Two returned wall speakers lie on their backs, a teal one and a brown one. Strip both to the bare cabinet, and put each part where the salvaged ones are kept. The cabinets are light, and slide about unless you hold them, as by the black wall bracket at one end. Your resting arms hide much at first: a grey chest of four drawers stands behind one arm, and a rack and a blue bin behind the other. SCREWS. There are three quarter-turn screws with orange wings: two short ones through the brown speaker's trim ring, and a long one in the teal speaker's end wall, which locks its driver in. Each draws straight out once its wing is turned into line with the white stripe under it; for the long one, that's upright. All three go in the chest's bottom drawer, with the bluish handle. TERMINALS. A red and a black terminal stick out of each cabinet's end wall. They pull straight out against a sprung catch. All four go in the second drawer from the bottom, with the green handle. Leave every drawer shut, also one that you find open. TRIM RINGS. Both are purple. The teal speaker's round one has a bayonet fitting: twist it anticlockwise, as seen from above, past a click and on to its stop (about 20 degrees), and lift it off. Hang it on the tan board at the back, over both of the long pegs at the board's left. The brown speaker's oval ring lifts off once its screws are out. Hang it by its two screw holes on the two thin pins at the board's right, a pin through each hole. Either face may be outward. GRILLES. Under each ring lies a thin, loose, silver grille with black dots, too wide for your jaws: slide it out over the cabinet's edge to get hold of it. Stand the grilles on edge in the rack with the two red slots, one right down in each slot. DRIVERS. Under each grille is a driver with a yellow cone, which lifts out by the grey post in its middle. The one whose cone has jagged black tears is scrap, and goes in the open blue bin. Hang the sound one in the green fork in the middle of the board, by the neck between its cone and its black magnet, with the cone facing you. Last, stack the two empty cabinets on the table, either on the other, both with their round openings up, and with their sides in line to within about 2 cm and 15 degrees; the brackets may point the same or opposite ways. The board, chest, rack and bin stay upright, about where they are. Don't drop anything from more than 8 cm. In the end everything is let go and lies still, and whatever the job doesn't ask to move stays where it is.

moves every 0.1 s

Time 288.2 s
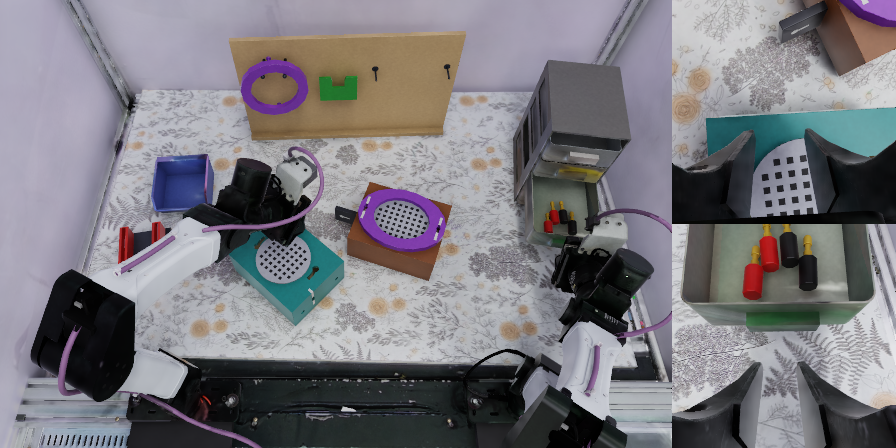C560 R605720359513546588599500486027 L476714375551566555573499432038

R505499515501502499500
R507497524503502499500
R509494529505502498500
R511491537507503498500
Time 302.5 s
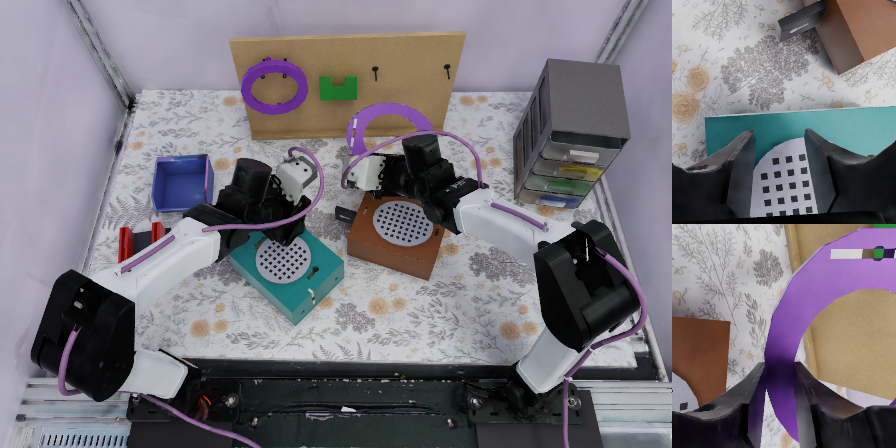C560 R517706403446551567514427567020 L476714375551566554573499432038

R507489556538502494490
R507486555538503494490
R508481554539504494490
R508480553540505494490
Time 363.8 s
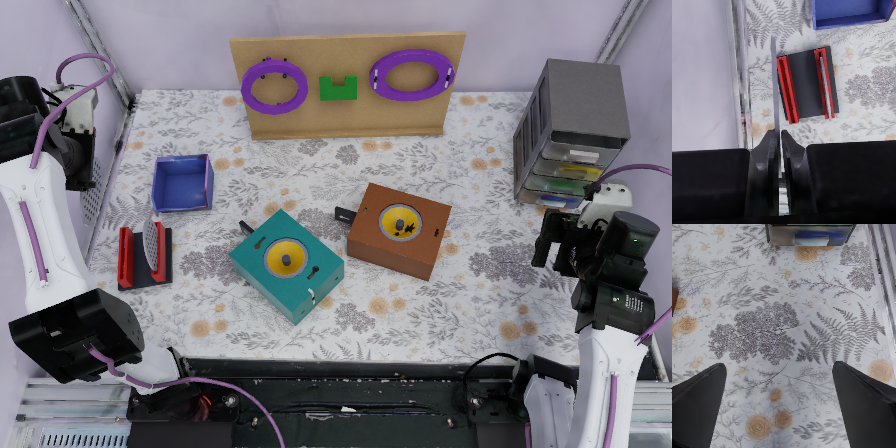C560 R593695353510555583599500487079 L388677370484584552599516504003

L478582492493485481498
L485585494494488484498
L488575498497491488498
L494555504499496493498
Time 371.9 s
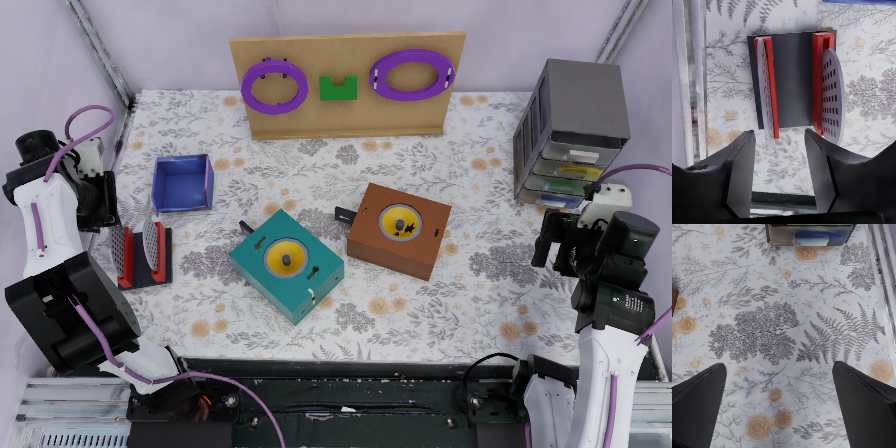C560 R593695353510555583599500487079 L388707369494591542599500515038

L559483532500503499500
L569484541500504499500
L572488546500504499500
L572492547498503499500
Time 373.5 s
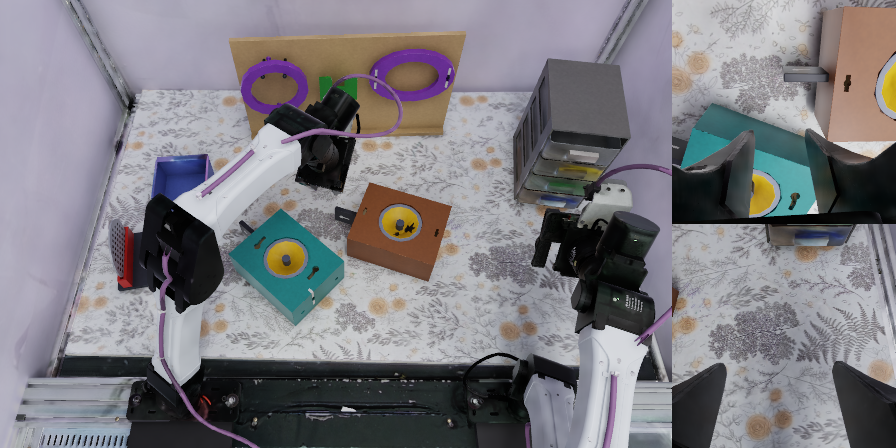C560 R593695353510555583599500487079 L494705388514590542596499471039

L581505481502501500500
L573504484502501500500
L566504486502500500500
L548509491502499499500
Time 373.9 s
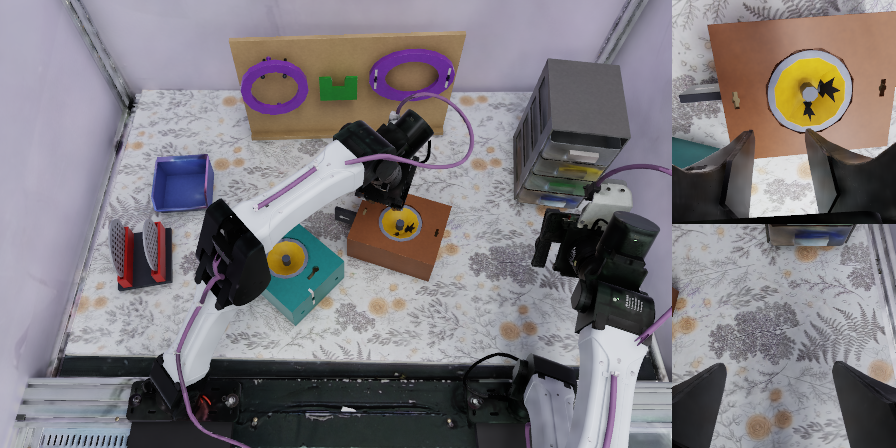C560 R593695353510555583599500487079 L521707381520588543593497463039

L535513496502498499500
L514518500501496501500
L505518505501495500500
L501511507502495500500
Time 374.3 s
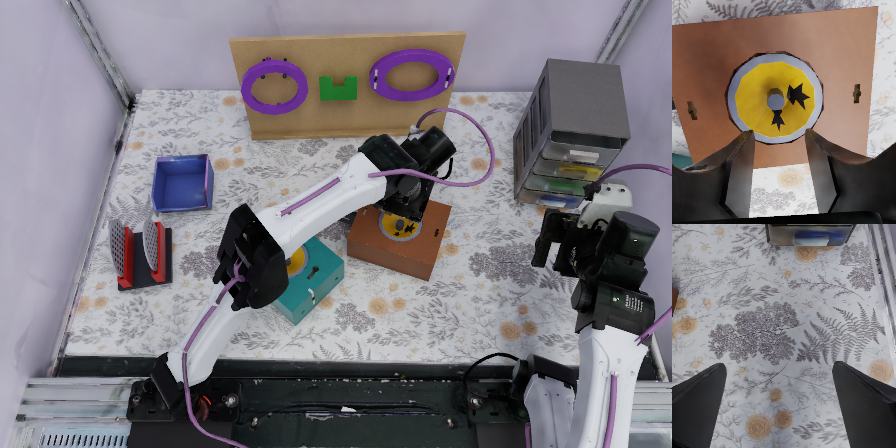C560 R593695353510555583599500487079 L526713379518589541592499462039

L501506507502496499500
L501499507503497498500
L501498507503497498500
L500498506502497499500
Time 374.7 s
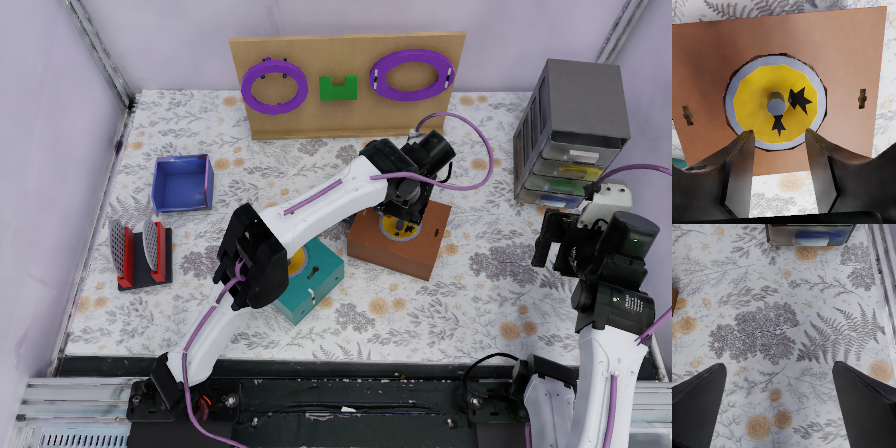C560 R593695353510555583599500487079 L527715379518589541593499462039

L500495506502497499500
L501494506502497498500
L502494505502498498500
L501495504
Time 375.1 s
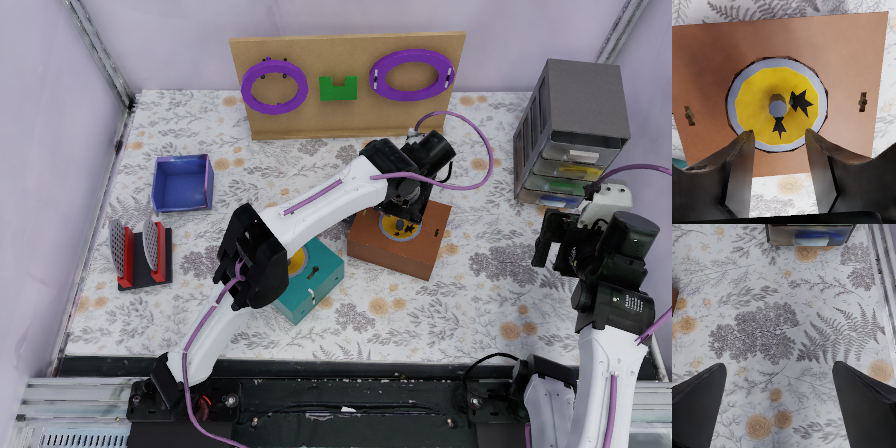C560 R593695353510555583599500487079 L527715379518589543593499464039

L501496503
L501497503
L500498502
L500498501
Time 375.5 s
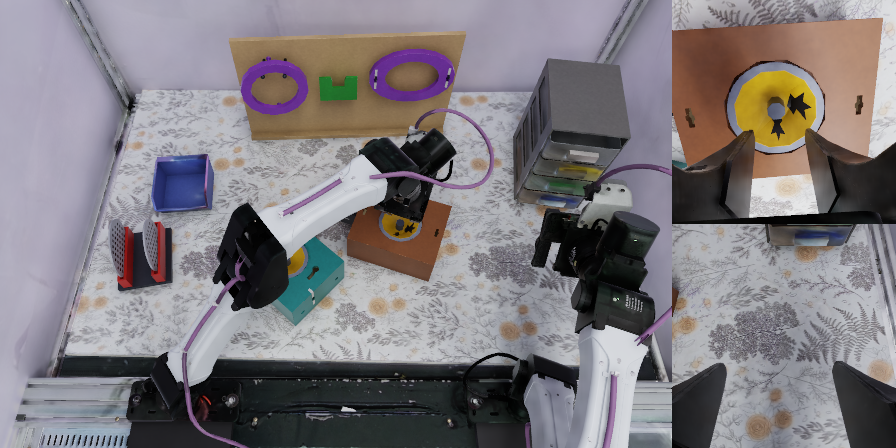C560 R593695353510555583599500487079 L527714380518588543593498464039

hold
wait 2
L500508503501500500500
L501516506501500499500
L500525506
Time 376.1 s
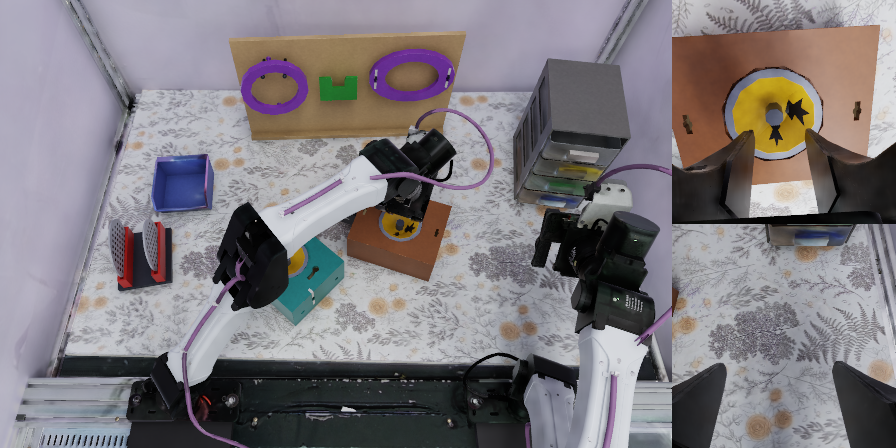C560 R593695353510555583599500487079 L528716381519588544594497465039

L498532503
L497530500500500501491
L498525499500501500491
L499514499501501500492
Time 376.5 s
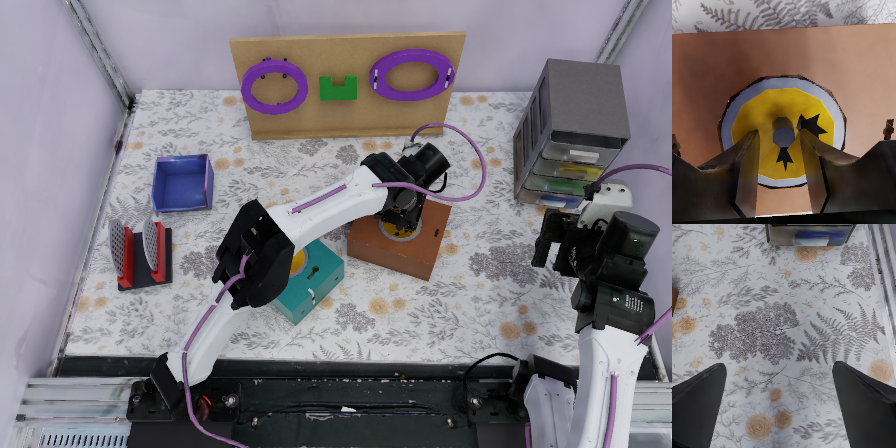C560 R593695353510555583599500487079 L527725381518588544594498465031

L500506499
L497502497
L496501496
L496501496
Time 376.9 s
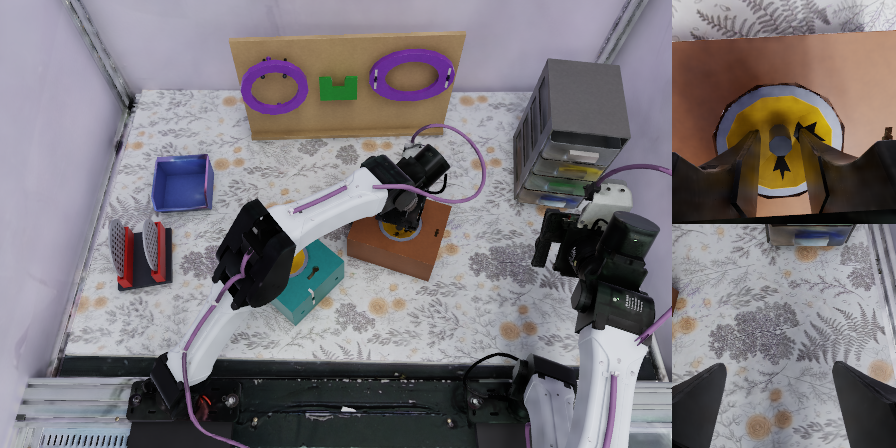C560 R593695353510555583599500487079 L527726382519588544594498465030

L496501496
L495501496
L495501496
L495501496
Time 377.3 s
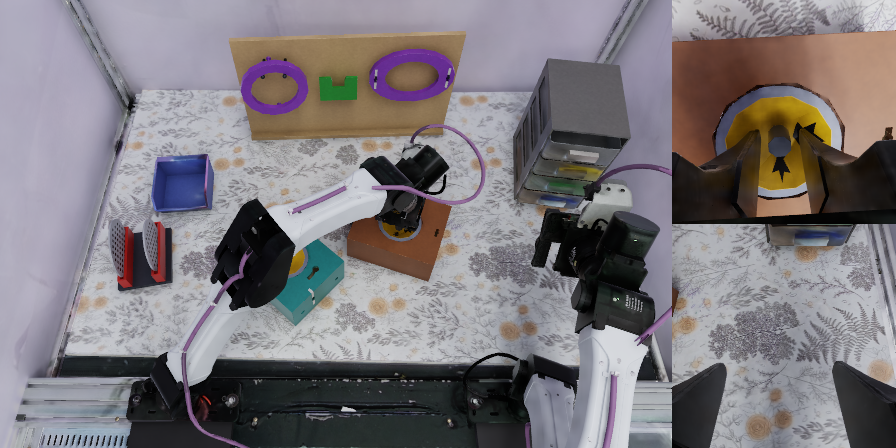C560 R593695353510555583599500487079 L527726382519587545594497465030

L496501496
L496501496
L497501497
L497501497
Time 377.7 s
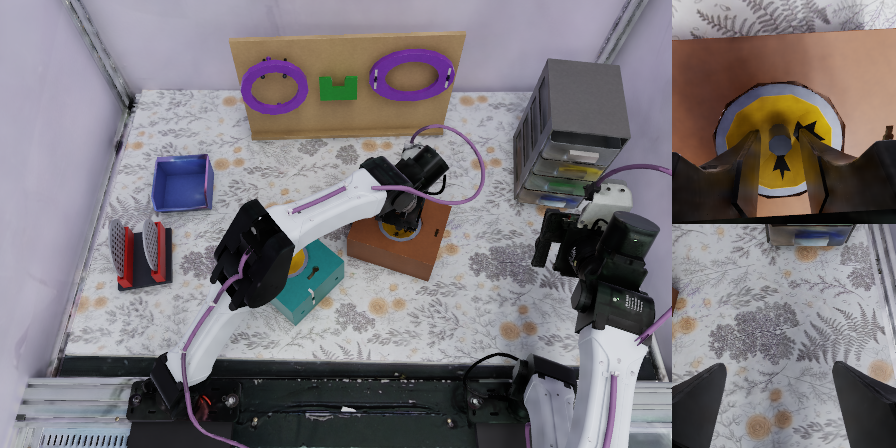C560 R593695353510555583599500487079 L527726382519587545594497465030

L497501497
L497501497
L498501498
L498501499
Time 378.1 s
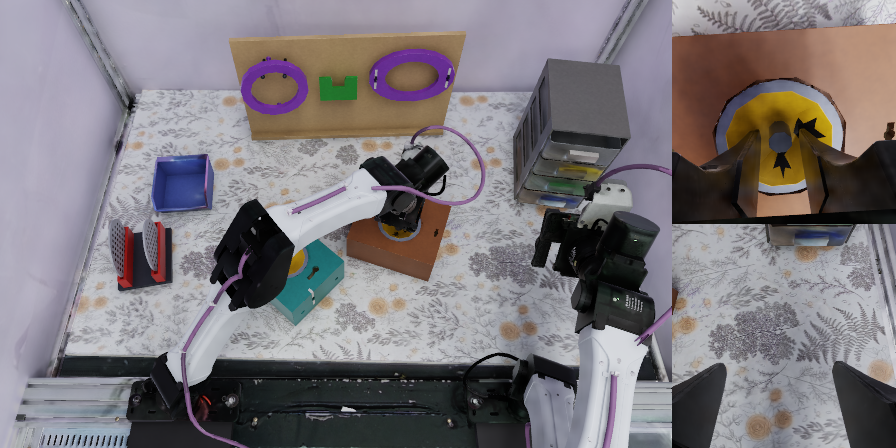C560 R593695353510555583599500487079 L527726381519588544593498465030

hold
L499501499499500500471
L499501500499500500471
L501500501500500499481
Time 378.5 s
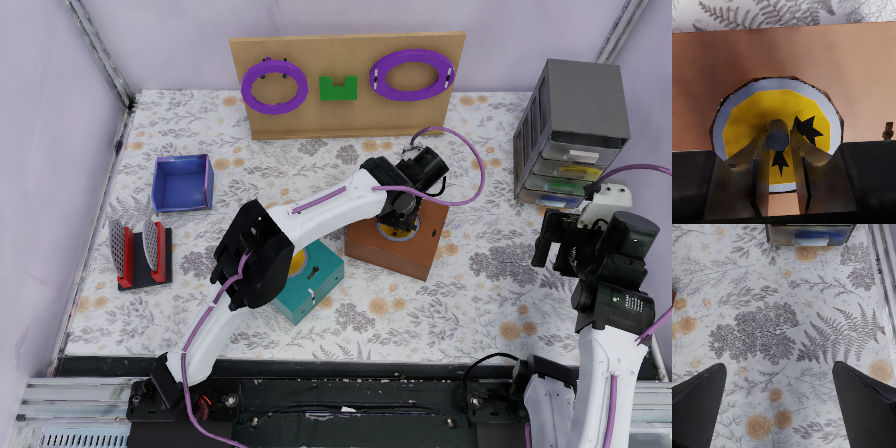C560 R593695353510555583599500487079 L526726381517588544593499464016

L502500501500499499485
L502500501500499499485
L502500501500499499485
L500495500499499500490
L499491499
